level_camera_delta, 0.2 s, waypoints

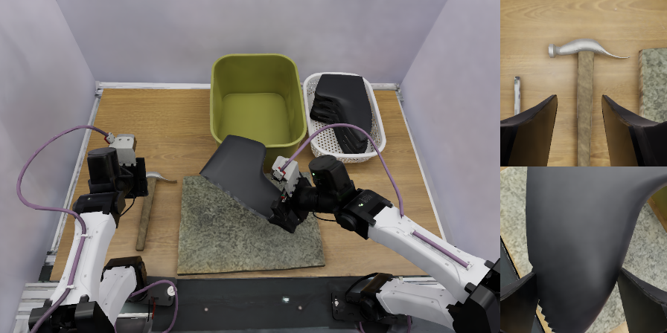R 88 774 361, -74 58 33, 43 3 90, 78. L -293 812 447, -1 65 76, 100 -2 2, 47. Camera 940, 2 85 52, 100 -2 0

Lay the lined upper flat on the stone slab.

R490531485496487495460 L500500500500500500501
